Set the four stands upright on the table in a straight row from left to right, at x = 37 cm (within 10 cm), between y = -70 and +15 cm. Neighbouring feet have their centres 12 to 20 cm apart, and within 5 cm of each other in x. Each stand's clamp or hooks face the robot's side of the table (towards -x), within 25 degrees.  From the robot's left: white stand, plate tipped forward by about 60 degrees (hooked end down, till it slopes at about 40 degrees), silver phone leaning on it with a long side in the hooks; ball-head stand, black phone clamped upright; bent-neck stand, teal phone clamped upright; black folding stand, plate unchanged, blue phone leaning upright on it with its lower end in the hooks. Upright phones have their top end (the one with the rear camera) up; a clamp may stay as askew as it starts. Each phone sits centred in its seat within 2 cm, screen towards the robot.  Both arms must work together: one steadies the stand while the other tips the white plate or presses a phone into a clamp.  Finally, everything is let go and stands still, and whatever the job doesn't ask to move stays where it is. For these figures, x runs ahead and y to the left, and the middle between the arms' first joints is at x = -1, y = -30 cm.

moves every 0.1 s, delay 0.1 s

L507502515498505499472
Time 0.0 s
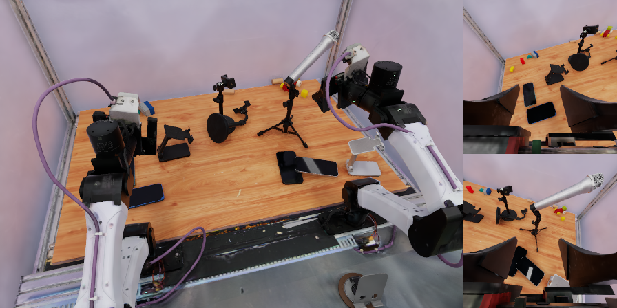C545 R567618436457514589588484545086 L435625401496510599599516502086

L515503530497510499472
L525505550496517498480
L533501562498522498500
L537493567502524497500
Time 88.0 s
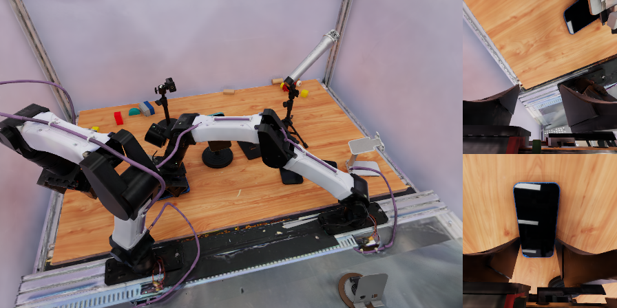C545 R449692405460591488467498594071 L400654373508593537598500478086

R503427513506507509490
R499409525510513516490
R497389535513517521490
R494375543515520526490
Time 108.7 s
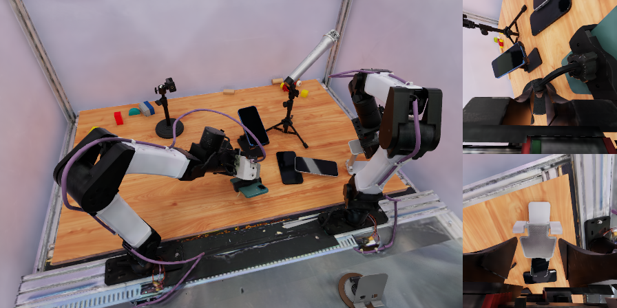C545 R609668425551586497495500400085 L501669417566556550491573432020

L504471509483508485490
L506472510484509484490
L507472512484509484490
L507473512485509483490
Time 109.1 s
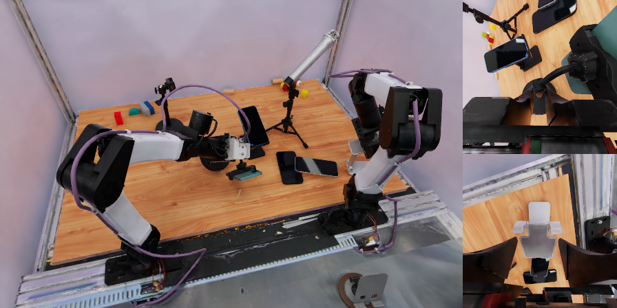C545 R609668425551586497495500400085 L497667422571558540497559419020

L506474512484509483490
L506475511484510483490
L505476511484510483490
L505477511484510483490
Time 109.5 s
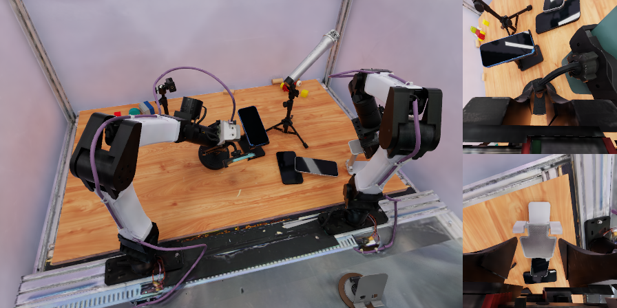C545 R609668425551586497495500400085 L494666428577557529502543410020

L505478510484510483490
L504479509483510482490
L503480508483510482490
L503481507483510482490
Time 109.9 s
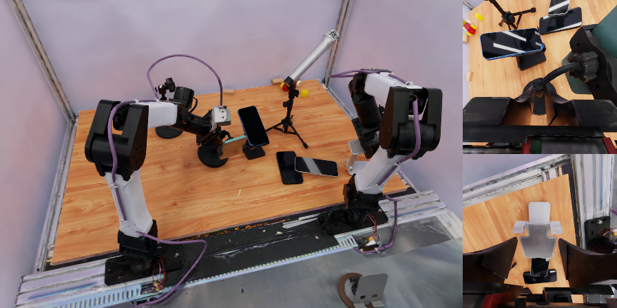C545 R609668425551586497495500400085 L491666435583553519505527404020

L506481500488510485490
L507481497489510485490
L507482495490509486490
L507482496489508486490
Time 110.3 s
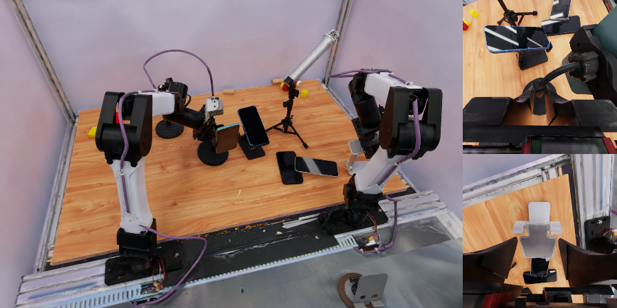C545 R609668425551586497495500400085 L490666440586549511504516401020

L506482496489508486490
L508481492492507488490
L508481492492507488490
L507481492492506488490
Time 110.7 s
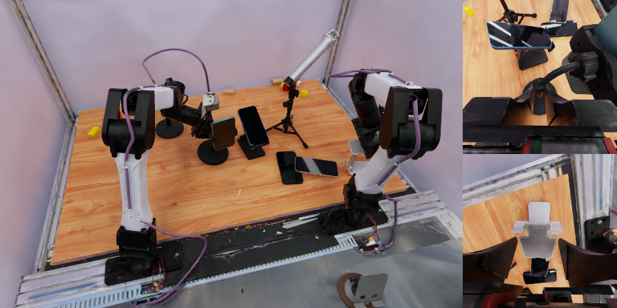C545 R609668425551586497495500400085 L489667442588546506502509400020

L506482494490506488490
L506482494491505487490
L507481491493504488490
L508481489495504490490
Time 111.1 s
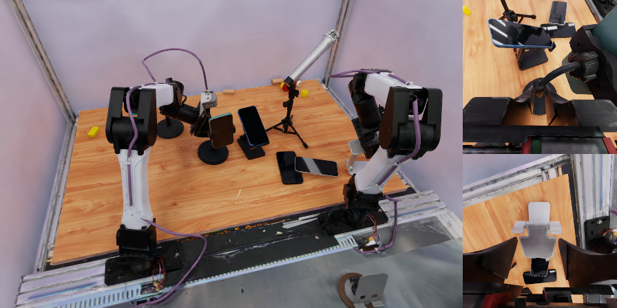C545 R609668425551586497495500400085 L488667444590544502501504400020

L509480488495504491490
L509480488495504491490
L509481488495503491490
L509480488495503490490
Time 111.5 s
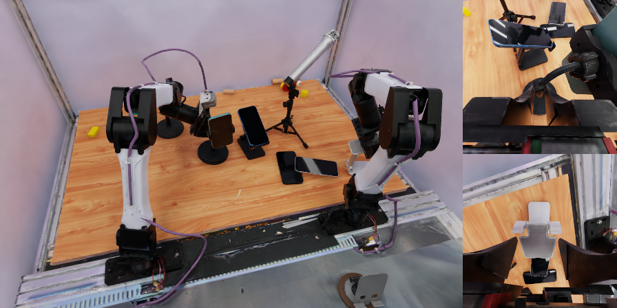C545 R609668425551586497495500400085 L488667444590544502499505400020

L509481489495503490490
L509481489495502491490
L509482491496502491490
L509483494498502491490
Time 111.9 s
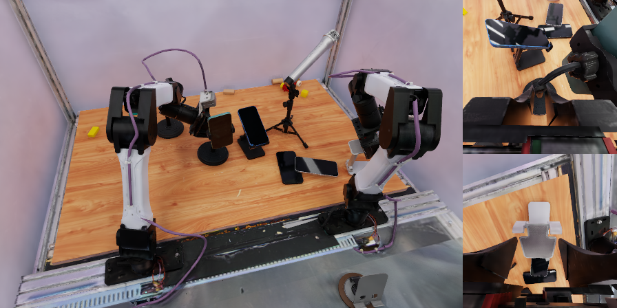C545 R609668425551586497495500400085 L488667442590543500499501400020

L508484496499502492490
L507486498500501493490
L505489499500501495490
L503494499500500497490
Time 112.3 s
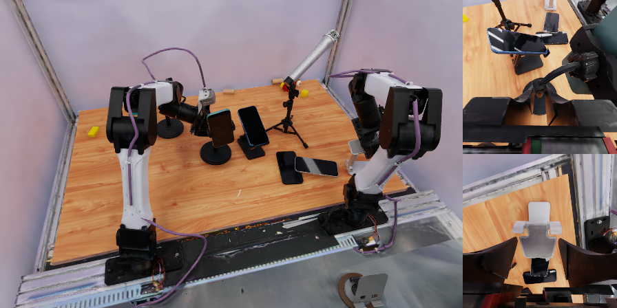C545 R609668425551586497495500400085 L490664441593537498498499400020

L501496500
L500498500
hold
hold
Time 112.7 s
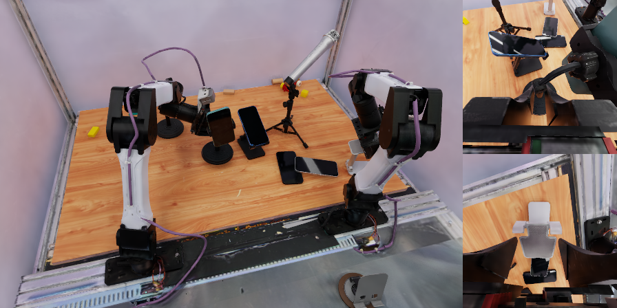C545 R609668425551586497495500400085 L490663441593536498498499400020

hold
hold
hold
hold
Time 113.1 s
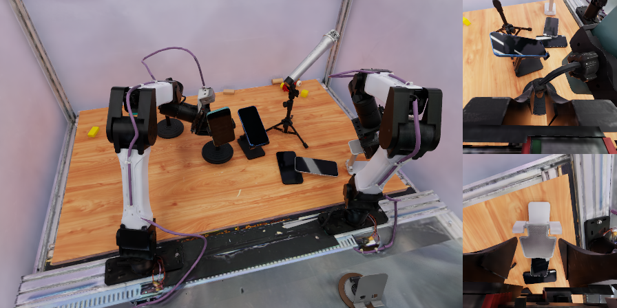C545 R609668425551586497495500400085 L490663442593536498498500400020

hold
hold
hold
L500502499
L500503498
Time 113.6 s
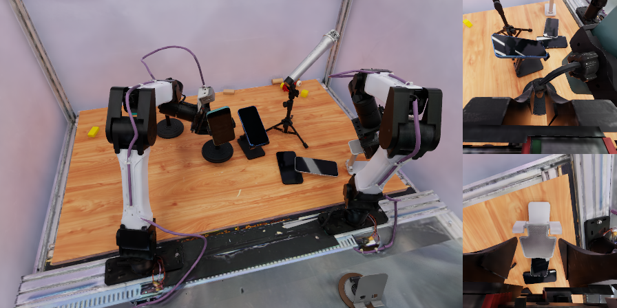C545 R609668425551586497495500400085 L490662442593536498498501400020

L500504499
L500503499
hold
hold
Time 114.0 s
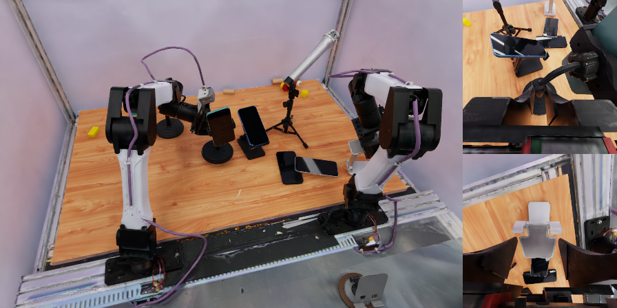C545 R609668425551586497495500400085 L490662441593536498498500400020

hold
L500506500501501500490
L500511500
L500513500
L500514501501502499490
L501514502
L501513502
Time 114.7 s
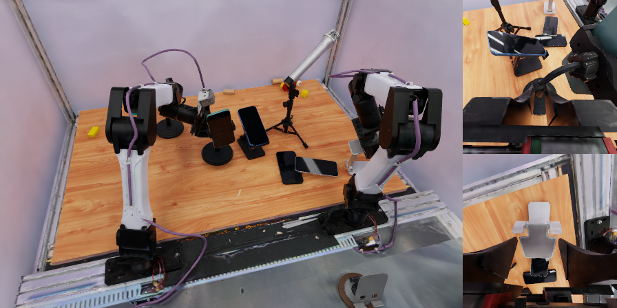C545 R609668425551586497495500400085 L490664441593536498498500400020

L501516502
L501519501
L501519501
L501518501
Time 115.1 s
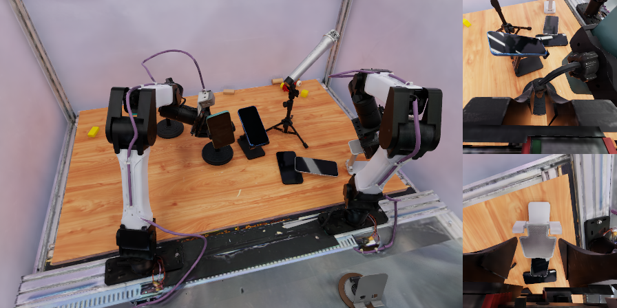C545 R609668425551586497495500400085 L490665441593536498497502400020

L501516501
L501515501
L501515501
L501515501
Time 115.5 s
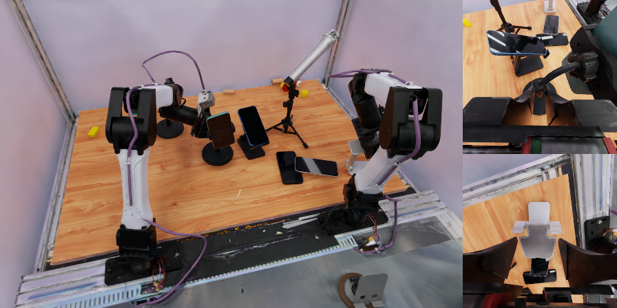C545 R609668425551586497495500400085 L490665441593536499497503400020

L500514501
L501510500
L500504500
L500503500
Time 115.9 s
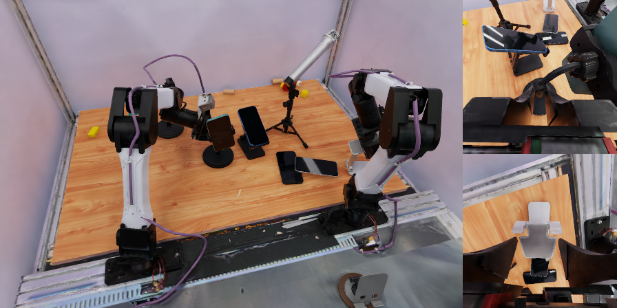C545 R609668425551586497495500400085 L490668441594535497496501400020

L499503500
L499503500
L499503500
L499503500
L499503500
L499503500
L499503500
L499502500
L499503500
R500500500500500500460 L499503500500500502527
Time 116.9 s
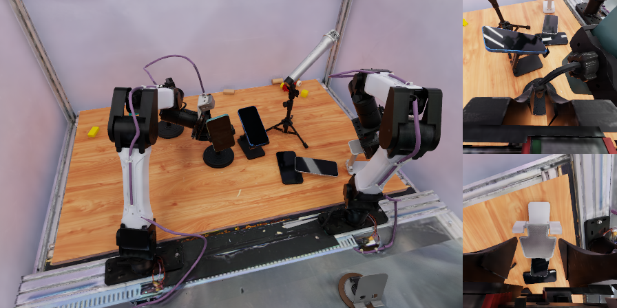C545 R609668425551586497495500400085 L490668441594534497496501400020

R500500500500500500460 L499503501500500502527
R500500500500500500460 L499502501500499502525
R500500500501500500460 L498503501
R500500500501500500460 L498503501
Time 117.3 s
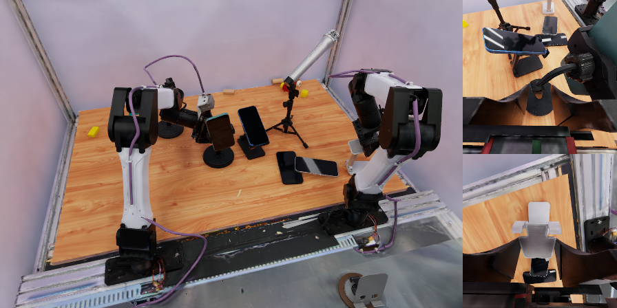C545 R609668425551586497495499400066 L491668441594533497496501400046

R500500500501500500460 L498503501
L488499501
L478496501
R500490500 L468492501
R500479500 L461490502
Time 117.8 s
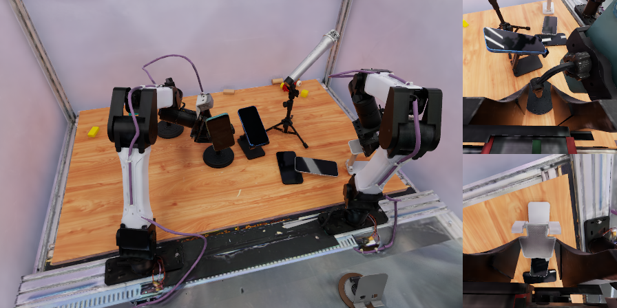C545 R609668425551586497495499400066 L487666442594533498497502400046

R500469500 L455492496498497504500
R499459501501499500490 L452492489496495506500
R492458502502492500490 L443492481494491510500
R485462500501485500490 L435489478493487513500
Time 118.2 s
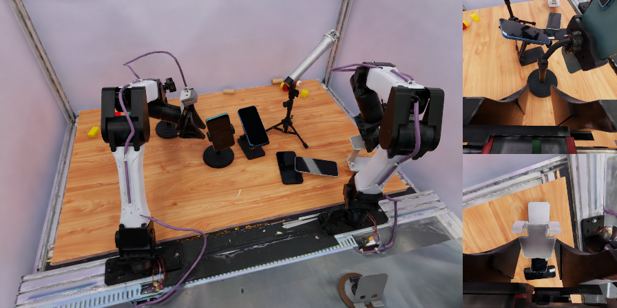C545 R609660426551586498495500400066 L473664443593536503503500400046

R478469497500478500490 L431484474494484516500
R474473499500473500490 L431481469494482518500
R473477500500472501490 L439484467493482517540
R473480502501471501490 L446490467492483516540
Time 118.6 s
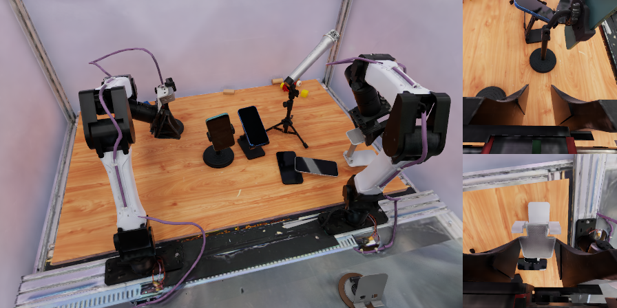C545 R602655424551586508518498402066 L452659438586548519522500402057

R472482503501471501490 L457497470491485513528
R470483503502471502490 L465500473491487511500
R469484503502471502490 L479501480492492508500
R468485503502471503490 L489501485494496506500
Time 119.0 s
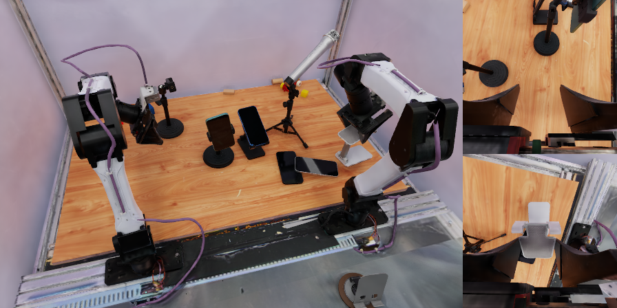C545 R596652424548586519542497409066 L441657434578556527534498406085

R467486504503471503490 L495501488495498504500
R466487504503470503490 L497501489497499503500
R464488504503470503490 L498500489497499502500
R463489503503470504490 L498499490497499502500
